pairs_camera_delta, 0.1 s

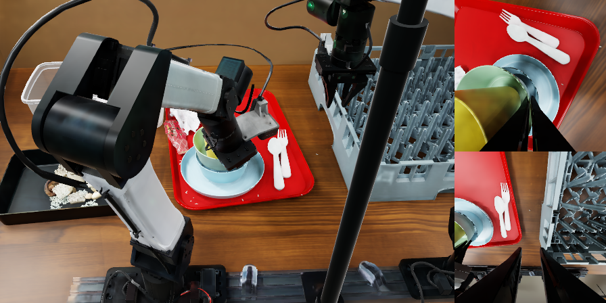R 221 -102 792, -1 75 66, 100 -2 4, 30. L 20 15 805, 23 42 88, 51 72 -47, 5. Camera 626, 0 -75 -67

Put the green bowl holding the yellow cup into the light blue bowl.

R: position x=+0 y=+0 z=+0 rotation rx=+0.0 ry=+0.0 rz=+0.0 grip=-1 | L: position x=+3 y=+6 z=+5 rotation rx=-1.0 ry=+0.9 rz=+0.5 grip=+15
